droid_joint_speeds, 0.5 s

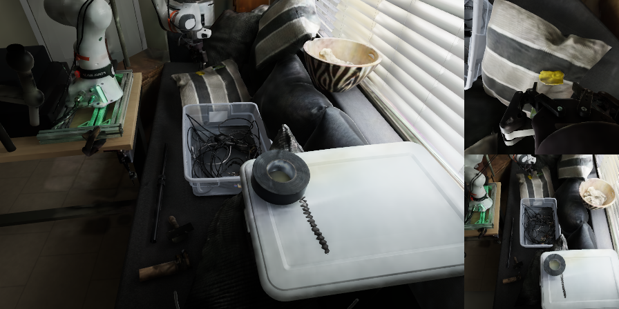R joints 56 50 -7 -107 6 159 16, 418 468 -94, 6 2 -100, -50 86 -2, 87. Camera 366 -1152 624, 11 75 -66, 99 -15 0

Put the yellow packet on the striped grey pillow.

[0.03, -0.14, -0.03, -0.06, -0.01, -0.08, 0.01, 0.00]
